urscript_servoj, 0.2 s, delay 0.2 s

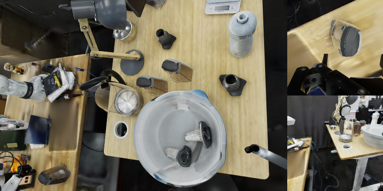R joints 50 51 -5 -59 13 112 4, 514 598 159, -7 14 -99, -59 79 15, 88. Camera 295 -407 869, 36 30 -88, -39 -82 -43
servoj([0.8683, 0.8832, -0.0856, -1.0300, 0.2344, 1.9617, 0.0762])
rq_move(2)

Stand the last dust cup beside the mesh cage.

servoj([0.8957, 0.9762, -0.0976, -0.9107, 0.2040, 1.9018, 0.1250])
rq_move(0)
